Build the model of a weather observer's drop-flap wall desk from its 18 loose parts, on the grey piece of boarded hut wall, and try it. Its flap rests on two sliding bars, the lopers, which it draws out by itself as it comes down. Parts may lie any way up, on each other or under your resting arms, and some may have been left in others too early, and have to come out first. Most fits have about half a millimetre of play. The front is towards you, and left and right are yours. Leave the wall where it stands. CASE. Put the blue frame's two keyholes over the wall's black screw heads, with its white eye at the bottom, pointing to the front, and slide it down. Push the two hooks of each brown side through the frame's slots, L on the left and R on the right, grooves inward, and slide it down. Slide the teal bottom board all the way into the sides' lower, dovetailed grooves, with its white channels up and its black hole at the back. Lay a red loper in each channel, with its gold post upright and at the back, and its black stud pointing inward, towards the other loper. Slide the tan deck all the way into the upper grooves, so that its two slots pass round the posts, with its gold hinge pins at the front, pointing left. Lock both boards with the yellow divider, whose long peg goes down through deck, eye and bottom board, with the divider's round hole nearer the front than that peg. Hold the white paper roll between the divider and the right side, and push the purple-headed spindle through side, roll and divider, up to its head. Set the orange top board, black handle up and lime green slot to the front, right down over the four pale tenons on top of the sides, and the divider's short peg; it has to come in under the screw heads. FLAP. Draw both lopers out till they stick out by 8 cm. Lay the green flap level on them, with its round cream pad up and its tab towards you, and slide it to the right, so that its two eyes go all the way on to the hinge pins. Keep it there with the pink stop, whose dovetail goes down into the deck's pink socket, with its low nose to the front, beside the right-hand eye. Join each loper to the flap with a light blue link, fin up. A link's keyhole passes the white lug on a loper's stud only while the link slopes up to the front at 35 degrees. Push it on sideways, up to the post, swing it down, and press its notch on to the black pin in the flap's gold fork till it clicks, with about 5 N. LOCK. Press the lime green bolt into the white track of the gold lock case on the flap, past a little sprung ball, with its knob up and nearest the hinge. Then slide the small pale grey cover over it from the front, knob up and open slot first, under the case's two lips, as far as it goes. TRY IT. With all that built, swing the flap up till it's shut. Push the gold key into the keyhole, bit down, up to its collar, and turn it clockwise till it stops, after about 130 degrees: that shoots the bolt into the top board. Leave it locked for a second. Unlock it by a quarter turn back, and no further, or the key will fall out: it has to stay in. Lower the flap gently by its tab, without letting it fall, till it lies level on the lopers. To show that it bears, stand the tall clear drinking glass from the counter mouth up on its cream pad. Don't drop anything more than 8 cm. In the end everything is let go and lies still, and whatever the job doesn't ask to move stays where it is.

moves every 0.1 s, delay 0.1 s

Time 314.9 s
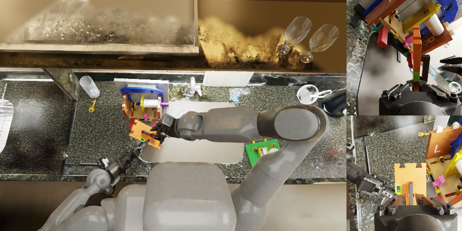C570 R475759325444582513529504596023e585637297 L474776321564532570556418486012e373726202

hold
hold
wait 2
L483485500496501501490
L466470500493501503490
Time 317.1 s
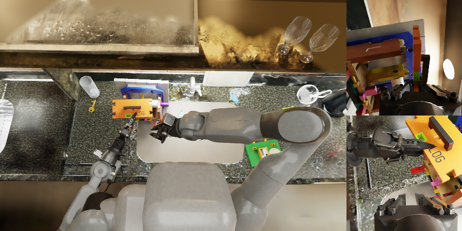C570 R476758325444582513529504596023e587637296 L463743344546491588508401485012e389745199

L513495506494505496490e503511511
L512498505493504497490e504511510
L509496505494503498490
L509496503495503498490
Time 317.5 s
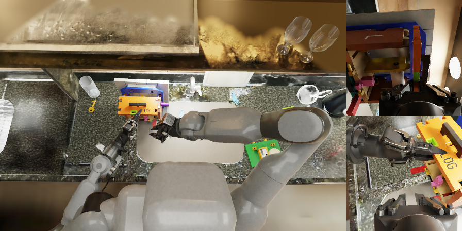C570 R476758325444582513529504596023e587637296 L468743347551498586503400496012e389749204

L508497502496503498490
L505497501
L502498502e507508501
L502499503e510509501
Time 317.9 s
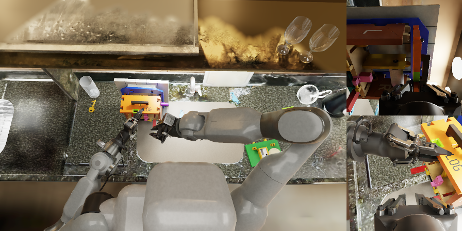C570 R476758325444582513529504596023e587637296 L471742348554501584500400501012e388751207

L499499506
L499499506
L500500504
L501500501
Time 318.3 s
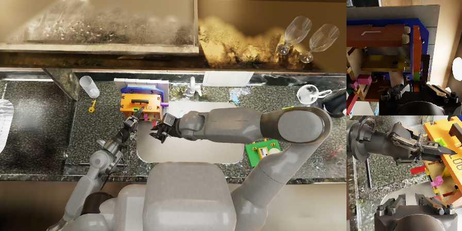C570 R476758325444582513529504596023e587637296 L470742350554501584501400501012e391753208

Le506504499
Le506504499
hold
hold
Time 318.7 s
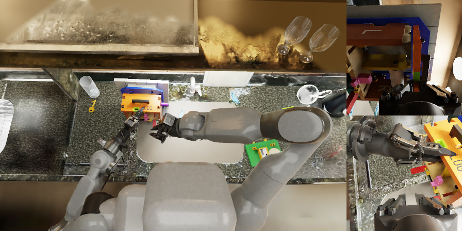C570 R476758325444582513529504596023e587637296 L471742350554501584500400501012e392754208

hold
L500499503
L500500504501500500490
L500502504
L501502502
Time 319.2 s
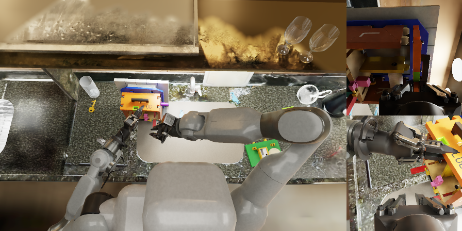C570 R476758325444582513529504596023e587637296 L470742352554501584501400500012e392755209

L501501503501501500490e509508501
L502502504e511509501
L499502506
L500501503
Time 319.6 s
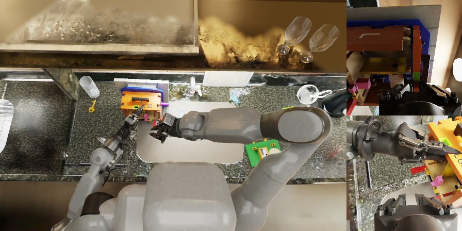C570 R476758325444582513529504596023e587637296 L470743353554500584501400499012e394757210

L501502500
L501502500
L501503500e511506497
L501503500e512507496
L499502500
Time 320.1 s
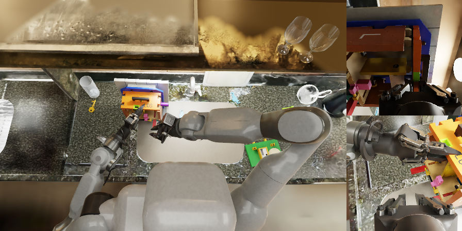C570 R476758325444582513529504596023e587637296 L471743353555500584501400499012e396758210

L499502500
L500503500
L500503500
L500503500e510505497
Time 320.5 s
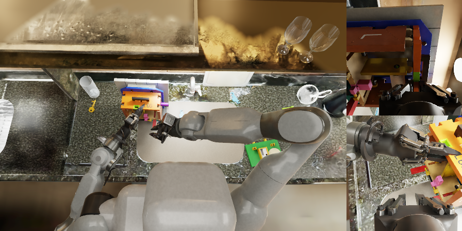C570 R476758325444582513529504596023e587637296 L471744353555500584501400499012e397759209

L500504500e511506496
L499504500
L499503500
L500505500
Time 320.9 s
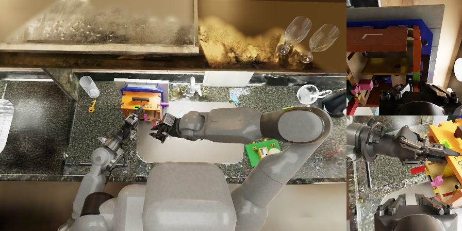C570 R476758325444582513529504596023e587637296 L471744353555499584501400499012e400760209

L500507500
L500508500e509504497
L499509500e511505496
L499508500498500501490
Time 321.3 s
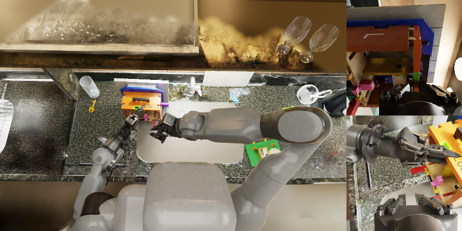C570 R476758325444582513529504596023e587637296 L471745353555499584500400498012e401761208

L499509500
L499510500
L499511501e508503497
L499511501e508503497
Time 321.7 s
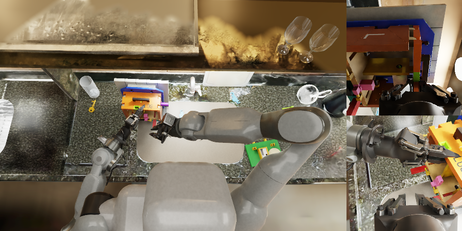C570 R476758325444582513529504596023e587637296 L471745353555499584501400498012e402762208

L499510501
L499511501
L499511501
L499510500
L499510500
L499510501
L499510501
L499510500
L499510499
L499511499
L500512499
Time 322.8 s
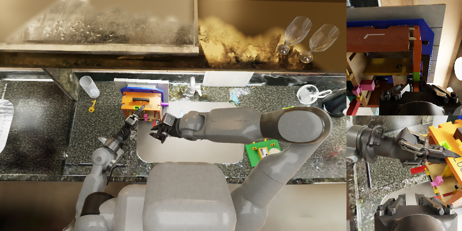C570 R476758325444582513529504596023e587637296 L471745353555499584501400498012e404762207

L500511499
L500507499
L500508499e507502497
L500509499e507502497
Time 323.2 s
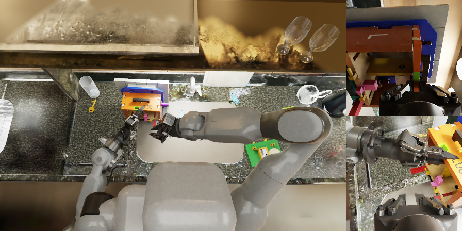C570 R476758325444582513529504596023e587637296 L471747353555499584501400498012e404762207

L500508499
L500508499
L500508499
L500508499
L501508499
L500507500
L500507500
L500507500
L500503500500500500490
L500499501
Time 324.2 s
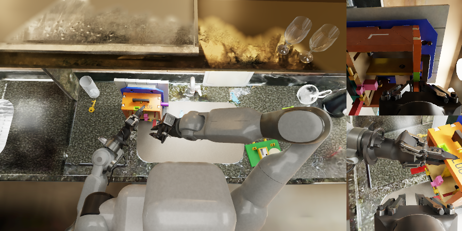C570 R476758325444582513529504596023e587637296 L471747353555499584501400498012e406763207

L500500501500500500514
L500500501500500500510
L500500501500500500507
L501497500
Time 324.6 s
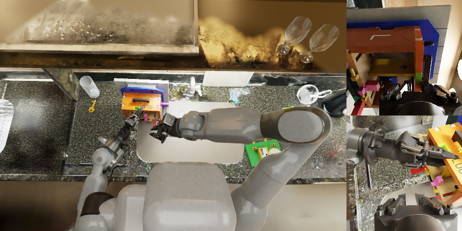C570 R476758325444582513529504596023e587637296 L470748354554500584501400499021e406763206

L501497500
L501496500
L498497494
L494498489
L487500481
L484500477
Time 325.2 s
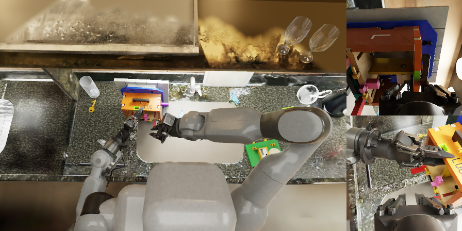C570 R476758325444582513529504596023e587637296 L469747350555499584501400498021e405761203

L487500482e485478480
L494483480e484476482
L497467474
L500474482
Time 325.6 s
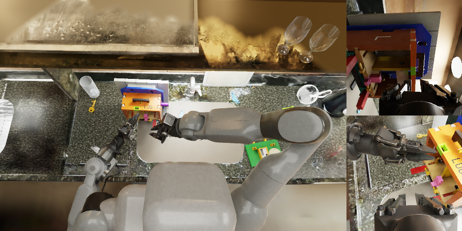C570 R476758325444582513529504596023e587637296 L464743342555499584501400499021e401753195

L501491494
hold
hold
R500498499499496498508 L496505500502499504511
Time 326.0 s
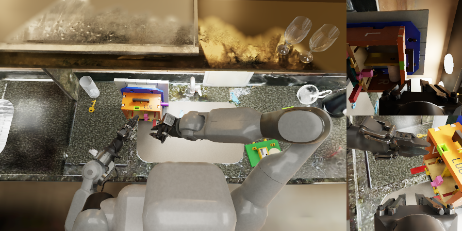C570 R476758325444582513529504596023e587637296 L465739339555499584501400498021e400749191

R500496498499492497508 L492510500503499508511
R499493502500491497505 L490513499503499508507
R499494501500492497500 L491513499504499508500
R499494501500490496500 L492514499504498510500e492490496
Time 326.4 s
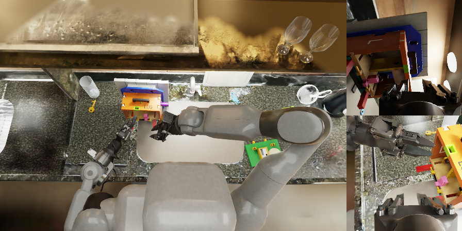C570 R477757323447585505519506598030e586635295 L462742339554500584511401493032e400748190

R500494499499488496500 L492513498505498511500e493490495
R499493501500489496500 L493512497505498510500
R500493501500487496500e480487498 L492514497505497511500
R499493499500485495500e478487498 L493514497506496513500
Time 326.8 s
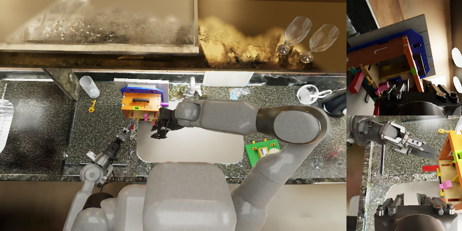C570 R477755321452587495502507600030e582633295 L459747338551502586528405486032e398745188

R501496503501489496500 L496510497505497509500
R500495501500488496500 L497510496505496509500
R501494499499484495500 L495513496506495514500
R498496502500489498500 L499509497503497508500
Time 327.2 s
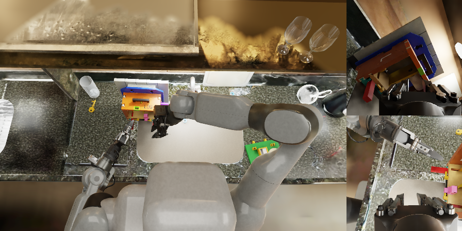C570 R478753320460590485482508598030e576630295 L456752337545503589546413480032e400743185

R498497502501489498500 L499507497504497508500
R501497498500484496500 L497510496506495514500
R499496501500482496500e488507512 L498512495505494515500
R499497501500481496500e490510514 L499511495505493515500
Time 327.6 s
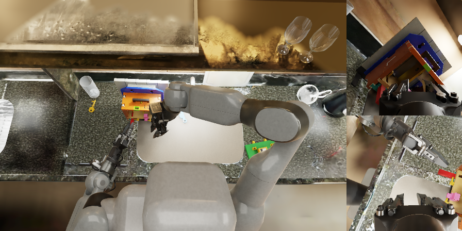C570 R479752320468592477463510592030e570630297 L455756336538504592562425478032e402741182

R498497500500481497500 L500510496505493515500
R499498501501482497500 L500511496504494515500
R500499502501482497500e489510512 L500511497503494515500
R500500502501481497500e491513515 L500511498503494516500
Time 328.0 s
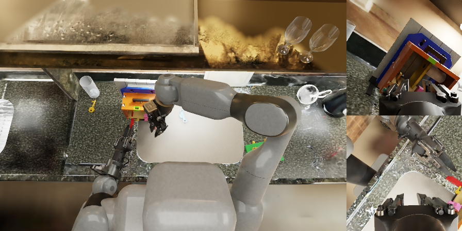C570 R481751319481594471439512579030e565633301 L454761335527506596581444481032e406741179

R498500501501481498500 L500510499502494516500
R499501501502481497500 L500511500501494516500
R500502502502481497500e488510511 L500510501499495516500
R500503503502481498500e491513512 L501510502498495516500e521511498
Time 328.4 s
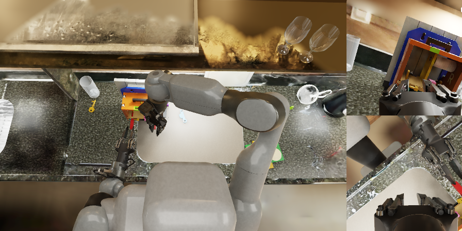C570 R482751320494595470420514559030e561636305 L453767334516510598594468488032e410743178

R499505503502481499500 L500508505497496517500e521513500
R500506504502481498500 L499510506496497516500
R501506505503482498500 L499508508495498515500
R501507506504482498500 L499510509493499515500
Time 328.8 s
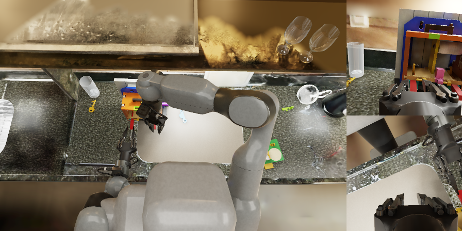C570 R484753322505596473407515535030e557639308 L452772336507520598600493494032e415747180

R500505503502489499500e495507506 L500502507496500509500
R499506503503489499500e496508506 L502497503e511505500
R501509507504484499500 L501498500e513502496
R501511506505483499500
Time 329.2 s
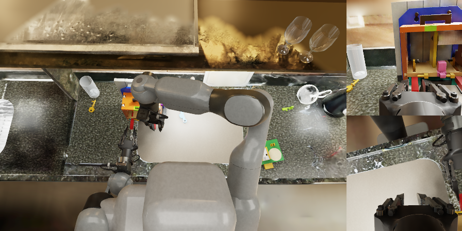C570 R485755325512597480403515516030e554641310 L452774338505525597600503494032e417751183

R500513506505485499500
R500510504504488499500
R500510504504491499500
R500512506505491499500e501508506
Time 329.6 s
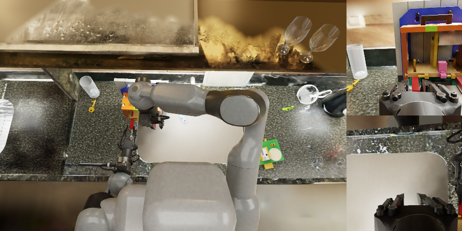C570 R486759328516598490401516498030e552642310 L452774338504525597600503495032e418751182

R500513506506491500500e503510507
R498511502504493501500
R498509504504495501500 Le506501498
R498510506505497501500 Le506501498
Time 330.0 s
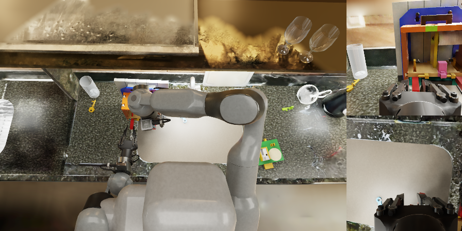C570 R486764331517599501402517489030e552644312 L452774338504525597600503495032e418751182

R498510505506498501500e507512507
R498510503505498501500e509515509
R497509500503498502500
R498508502503498502500
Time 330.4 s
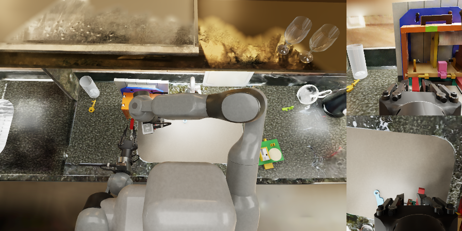C570 R485768334515598510402517487030e554647314 L452774338504525597600503495032e419751182

R498506502503499501500
R498505502503501502500e508513507
R496505502503502503500e510515508
R495506499502503504500
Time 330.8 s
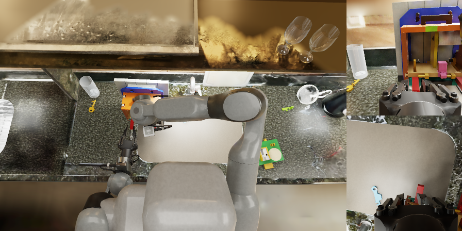C570 R485770336513598515402515488030e555649315 L452774338504525597600503495032e420751182

R496504500503503503500
R496503500502502502500
R496504501502502502500e506512505
R496504502503502503500e508514506
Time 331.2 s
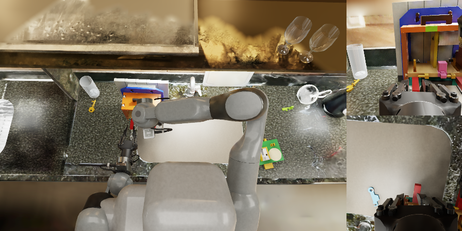C570 R483771337510598519401512493030e557652316 L452774338504525597600503495032e420751181

R496504498501502503500
R496502498501503503500
R494501500502504504500
R494502499502504504500e507510504
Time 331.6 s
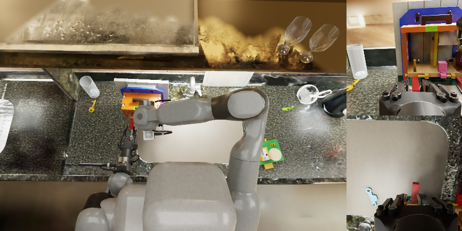C570 R482772338507597522400508498030e559655318 L452774338504525597600503495032e420751181

R494502499502505504500e508512505
R494502498502505505500
R495501499502504504500
R497500498
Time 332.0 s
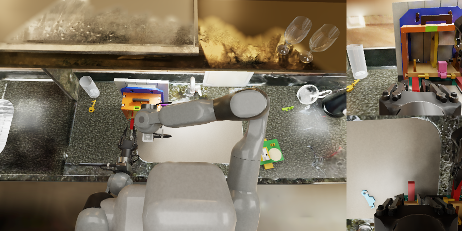C570 R480773338503597525400502505030e561658319 L452774338504525597600503495032e420751181

R498500498
R498500499
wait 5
R499506501 L501503503
R499512502 L501507507
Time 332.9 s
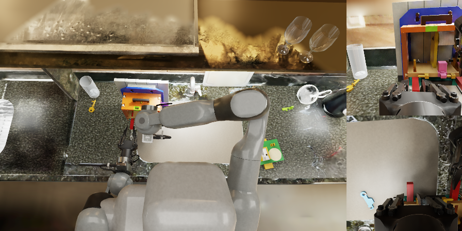C570 R479773338502597525400500506030e561659319 L452774338504525597600503495032e420752182

R501516502 L501509509500499499500
R501516502500499500500e502517506 L502510508
R500516502e503519507 L502510508
R501512499 L501507506
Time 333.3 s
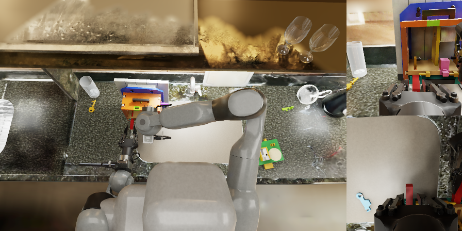C570 R479778339501597526400500505030e561663321 L452777341503526597600503496032e421754184

R501509500 L502505505
R501509502 L502505505
R501510502e503514504 L502505505
R501508502e503515504 L502505505
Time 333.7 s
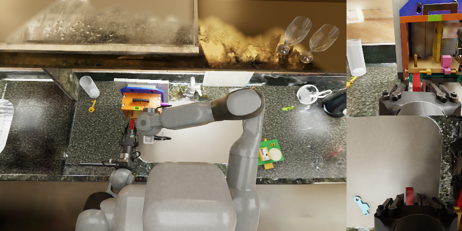C570 R479782339501597526400500505030e561667322 L452780343503526597600503496032e422756186

R501505500 L502502503
L502501501
R501500501500500500478 L502500501500501499478
R501500501500500500478 L502500501500501499478
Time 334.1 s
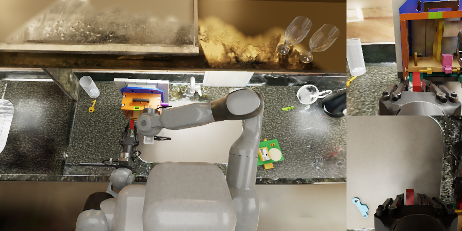C570 R479784339501597525400500505027e562670323 L452781344504526597600502496028e422757187

R501500501500500500486 L500499501500500499485
R499500500500500500493 L500499501500500500494
R499500500500500500493 L500500501500500500494
R499500500500500500493 L500500500500500500494
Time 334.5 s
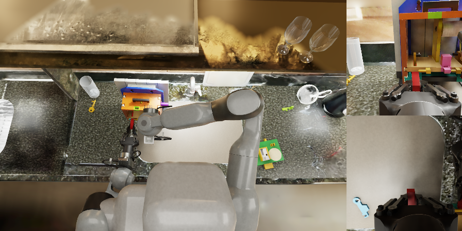C570 R479784339501597525400500505016e562670323 L452781344504526597600502495016e422757187

R499500498 L500500498
R499500495 L500500496
R499500489 L500500491
R499500484 L500500488500500499490
R499500488 L500500491
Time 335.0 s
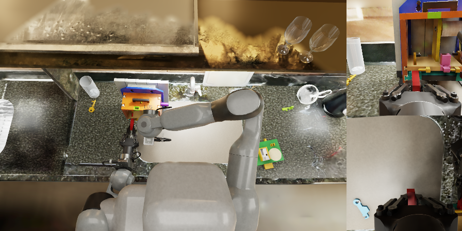C570 R479784338501597526400500506016e562670323 L452781342504525597600501495016e421755185

R499502485 L500501491
R499503481e498506502 L500503488
R499503481498498499490e498506502 L500503490
R499503482497498499490 L500503492
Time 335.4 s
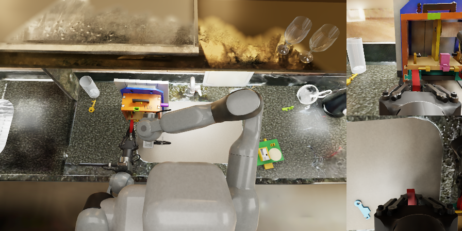C570 R479783335501596527400500506016e561670323 L452780339504525597600501496016e421752182

R500503486 L500502494
R500502490 L501502496
R500502493 L501502497
R500501495499499500516 L501502498500500499517
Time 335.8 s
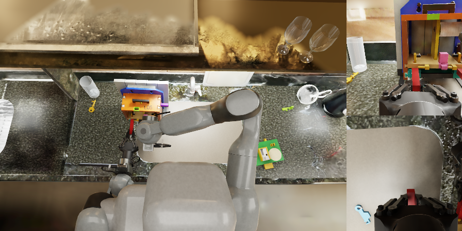C570 R479784332502597526400500506016e561671323 L452780337504525597600501496016e421751181

R500501495499499500516 L501502498500500499517
R500501496500500499513 L501502499499500500513
L501502499
hold
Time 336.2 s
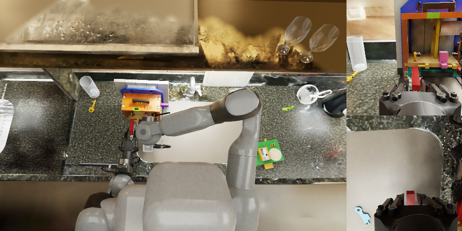C570 R479784331502597525400501505030e561671323 L452781337504526597600501496032e421751180

hold
hold
R501493500 L500495496
R501487499 L499491493
R499473498 L498484487
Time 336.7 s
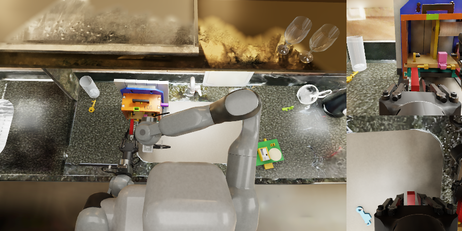C570 R479783330503597525400501505031e561670323 L452780336504526597600500495032e421749179

R499464496 L498478482
R498474499 L498485488
R499491501e502489496 L498495497
Re500493498 L498500500
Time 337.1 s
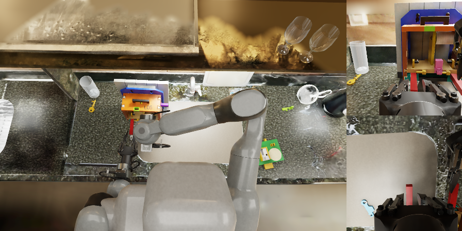C570 R479773329502597525400501505031e562665321 L452774331504526597600500495032e420744175

hold
hold
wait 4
R501496503493499501500
R502492506485498502500
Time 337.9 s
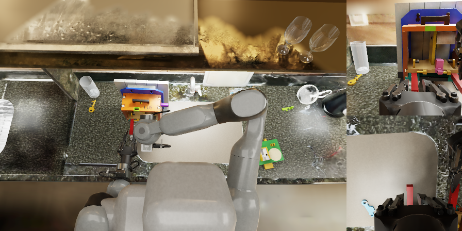C570 R479773328502597523400501504031e563664321 L452774331504526597600500496032e419744175

R501493512488501502500
R500499511492503502500e503497498
R499502505493502501500e497494499
R501502509495502500500
